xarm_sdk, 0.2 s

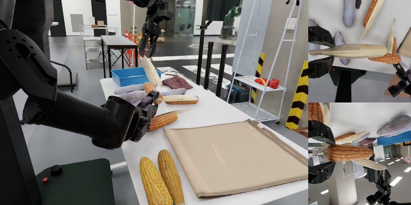R 419 -150 112, 64 77 2, 9 -10 99, 43. L 442 140 230, -33 -31 -89, -89 -21 40, 24. Camera 189 -874 426, 26 88 -40, 96 -28 0
right.set_servo_cartesian([418.6, -150.4, 112.3, 88.9, -7.9, 140.6])
right.set_gripper_position(385)
left.set_servo_cartesian([442.3, 140.5, 230.4, 155.8, -12.0, -71.2])
left.set_gripper_position(217)

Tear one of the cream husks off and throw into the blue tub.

right.set_servo_cartesian([396.1, -168.3, 103.1, 89.5, -18.8, 133.4])
right.set_gripper_position(288)
left.set_servo_cartesian([428.9, 200.0, 215.8, 161.6, -15.8, -61.6])
left.set_gripper_position(183)
